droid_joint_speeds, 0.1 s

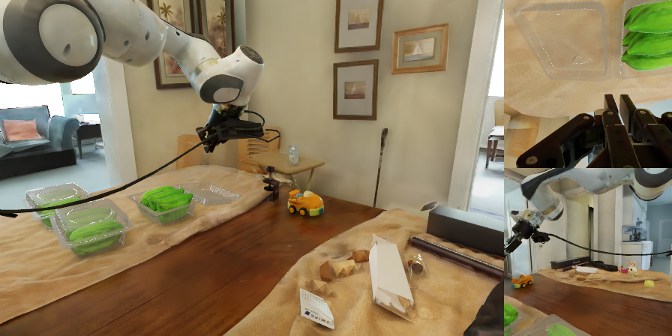R joints 18 49 -1 -61 43 117 -83, 745 371 233, 3 64 -77, -99 11 5, 12. Camera 201 -448 435, 64 72 -27, 75 -66 -2

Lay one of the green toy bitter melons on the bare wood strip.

[0.17, -0.12, -0.14, -0.20, -0.07, 0.04, 0.76, 0.55]
